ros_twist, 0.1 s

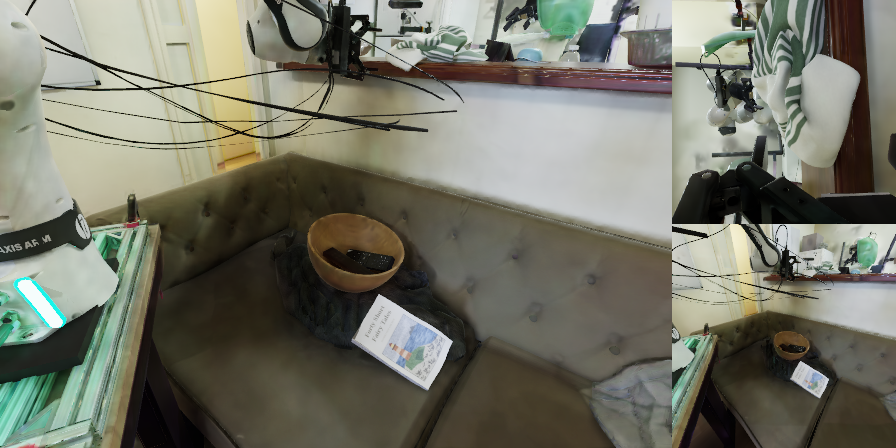R 696 403 368, 99 13 -8, -8 -3 -100, 88. Camera 254 -492 391, 29 82 -49, 94 -34 -1

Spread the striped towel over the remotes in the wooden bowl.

twist: {linear: {x: 0.001, y: 0.002, z: 0.004}, angular: {x: 0.04, y: 0.00, z: 0.02}}
gripper: {position: 0.088}
